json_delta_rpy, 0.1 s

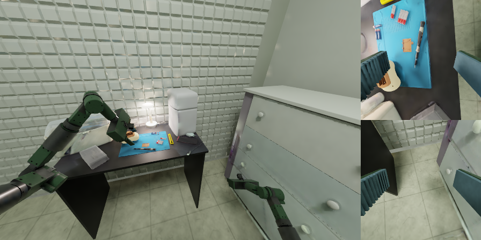R 678 -389 -225, 73 3 -69, 0 -100 -4, 86. L 676 268 154, 35 -27 -90, -93 -13 -33, 86. Base. Camera 131 5 539, 89 -1 -46, -1 -100 0

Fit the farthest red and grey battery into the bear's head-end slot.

{"base": {"forward": 4.7, "left": -1.6, "turn_left": -0.2}}
